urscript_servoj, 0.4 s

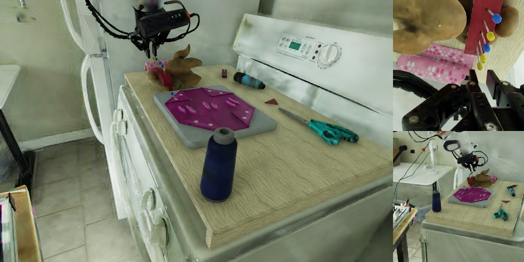R joints 0 4 28 -120 23 145 -78, 560 338 164, 22 42 -88, -97 9 -20, 20. Camera 217 -372 348, 52 67 -53, 81 -59 5
servoj([0.0009, 0.0738, 0.4903, -2.0904, 0.4073, 2.5386, -1.3571])
rq_move(198)

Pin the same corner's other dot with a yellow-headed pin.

servoj([-0.0017, 0.0925, 0.4887, -2.1000, 0.4141, 2.5619, -1.3819])
rq_move(199)
